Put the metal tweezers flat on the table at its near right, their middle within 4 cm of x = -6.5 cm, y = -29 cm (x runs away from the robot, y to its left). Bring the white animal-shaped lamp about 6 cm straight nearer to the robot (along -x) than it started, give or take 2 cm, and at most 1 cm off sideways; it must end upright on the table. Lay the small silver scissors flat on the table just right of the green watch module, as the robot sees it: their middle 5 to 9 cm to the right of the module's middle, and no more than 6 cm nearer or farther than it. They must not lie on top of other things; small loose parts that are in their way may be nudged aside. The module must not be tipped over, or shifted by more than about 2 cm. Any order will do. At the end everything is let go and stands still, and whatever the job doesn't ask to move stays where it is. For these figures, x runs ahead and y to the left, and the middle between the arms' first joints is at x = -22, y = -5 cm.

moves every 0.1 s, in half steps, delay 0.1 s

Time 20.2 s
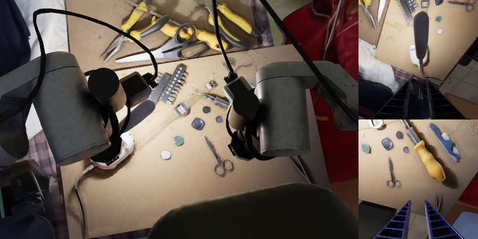C581 R540735277499600499586501551028e600657277 L467711277501600501559500419032e414654247

Re499488508
hold
hold
hold
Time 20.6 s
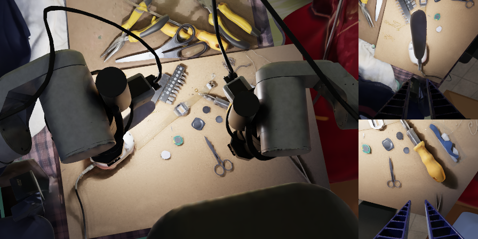C581 R539735277499600500586501551028e600656277 L467711277500600500558500419032e415653248

L504512500
L508526496
L509540493
L507546494498498499500e493488502
L502542494e490476505
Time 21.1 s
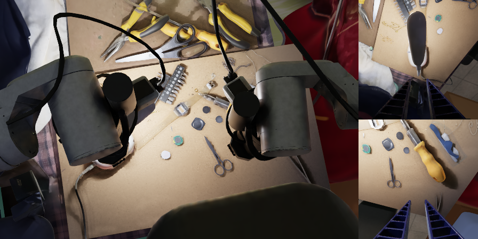C581 R539735277499600500586501551028e600655277 L469719276501600500559500419032e415654248

L494532500
L498520499
L501514498
L501508498e497482507
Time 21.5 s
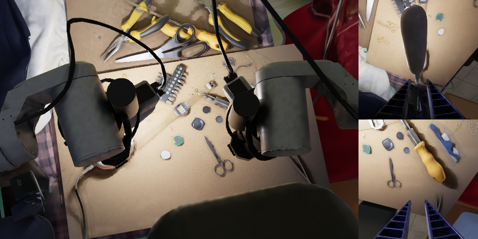C581 R539735277499600500586501551028e600655277 L469723276500600501559500420032e414652248

L501504498e495480507
L495498502
hold
hold
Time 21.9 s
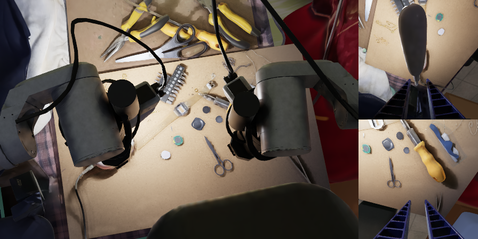C581 R539735277499600500586501551028e600655277 L469723276500600500559500420032e414650249

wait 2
L500500500500500500468
L500500500500500500468
L502500501500500500483
L500500500500500500494e499488504
